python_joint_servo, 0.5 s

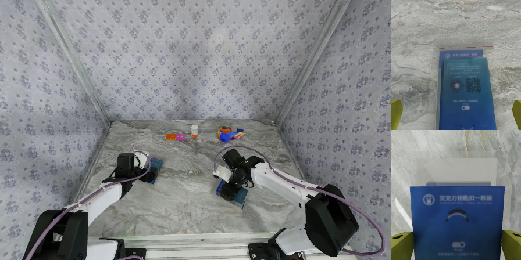R joints 30 86 56 -50 -5 -27, 242 -151 67, 10 15 -98, 84 -55 0, 75. L joints -7 78 35 1 8 10, 355 244 80, 70 -21 -68, -32 -95 -4, 92. Camera -76 25 811, 68 -3 -73, -3 -100 1
right.servo_j([0.515, 1.502, 0.981, -0.875, -0.088, -0.467])
right.gripper.move(0.075)
left.servo_j([-0.125, 1.361, 0.603, 0.010, 0.145, 0.177])
left.gripper.move(0.092)

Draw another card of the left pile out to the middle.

right.servo_j([0.495, 1.517, 0.983, -0.864, -0.099, -0.491])
right.gripper.move(0.064)
left.servo_j([-0.123, 1.374, 0.567, -0.092, 0.147, 0.167])
left.gripper.move(0.093)
